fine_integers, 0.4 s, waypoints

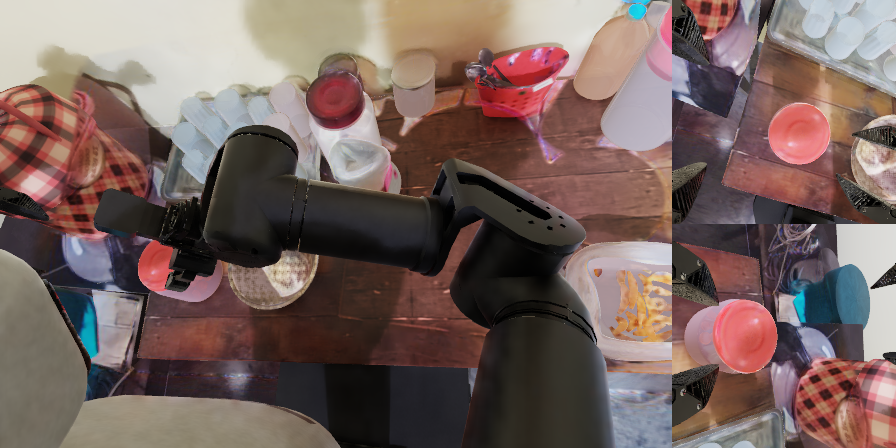R 286 230 172, 3 73 -68, 100 -5 -1, 60. L 281 419 253, 6 -16 -99, -94 -34 0, 92. Camera 149 -202 716, 33 26 -91, 9 -97 -24
28611,23013,17247,-17884,-16850,-7678,5981,28095,41928,25270,24822,-17446,2105,9177

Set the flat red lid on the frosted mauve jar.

done
